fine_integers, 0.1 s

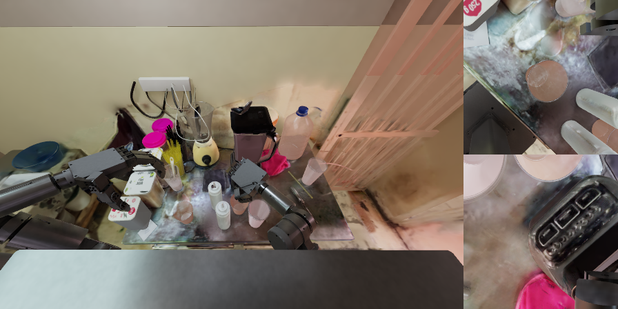R 402 -56 236, 13 -18 -98, -98 -18 -9, 94, tips -60 -41 149, -87 -147 147, -64 -167 144, -6 -90 64. L 302 290 385, -32 -23 -92, 92 -29 -25, 115, tips -61 53 145, -88 181 129, -68 210 123, -11 105 32. Base. Head 0 49. Camera 60 1 818, 66 0 -75, 0 -100 0
40168,-5632,23637,23490,-19720,3321,9443,-5954,-4096,14915,-8736,-14691,14674,-6378,-16731,14418,-561,-9010,6383,30205,29003,38504,-24289,-18650,6297,11545,-6053,5294,14493,-8784,18076,12893,-6804,21000,12343,-1129,10489,3181,0,0,0,-4,8505

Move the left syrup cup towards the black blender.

39417,-10264,25666,22905,-20282,3306,9725,-5919,-4130,14897,-8736,-14691,14674,-6378,-16731,14418,-561,-9010,6381,30208,29009,38500,-24289,-18649,6297,11811,-6042,5376,14467,-8758,18032,12901,-6778,20958,12360,-1114,10487,3231,0,0,0,2,8499
